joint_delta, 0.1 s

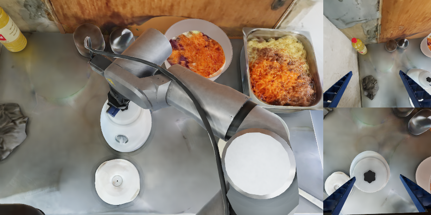R joints 56 -152 -69 -101 64 -56 84, 432 -141 220, 19 19 -96, 83 -56 5, 101. L joints 24 164 39 -55 -31 -71 -94, 537 219 506, 57 -8 -82, -14 -99 0, 101. Camera 156 -211 873, 35 -5 -94, -1 -100 5

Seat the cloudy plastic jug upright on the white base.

R503570530473562551501500
